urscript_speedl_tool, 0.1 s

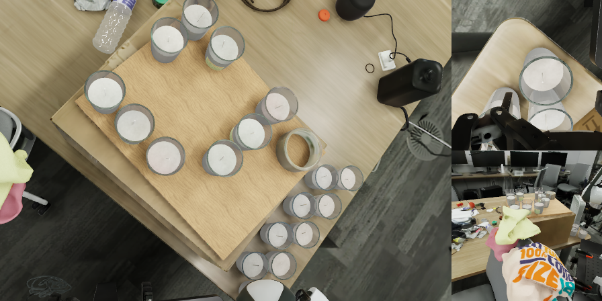R 353 988 -228, 0 99 10, -100 0 2, 80. Camera 1114, 25 96 12, 97 -26 0

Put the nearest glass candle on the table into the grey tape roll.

speedl(in_tool([-0.007, -0.029, 0.050, 0.00, 0.00, 0.00]), a=5)
rq_move(0)
